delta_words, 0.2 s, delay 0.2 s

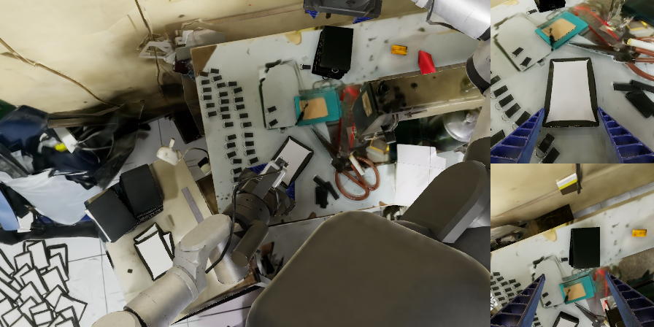R 192 850 501, 2 97 25, 99 1 -13, 83. L 81 1016 189, 46 62 64, 81 0 -58, 73. Camera 1042, 0 98 21, 100 0 0

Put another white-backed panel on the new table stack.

R right 0 open 1 L right 1 cw 1 open 13
